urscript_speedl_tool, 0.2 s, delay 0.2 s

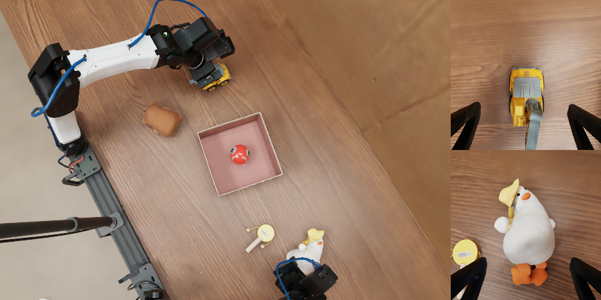R 210 1029 -159, 31 86 41, 67 11 -73, 81. L -35 1009 406, 39 90 18, 42 0 -91, 86. Camera 1129, 1 99 16, 100 -1 0

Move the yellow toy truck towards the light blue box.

speedl(in_tool([-0.011, 0.010, 0.062, -0.01, 0.02, -0.01]), a=5) # right
rq_move(0) # right
speedl(in_tool([-0.006, 0.000, 0.081, 0.01, 0.03, 0.01]), a=5) # left
rq_move(35) # left
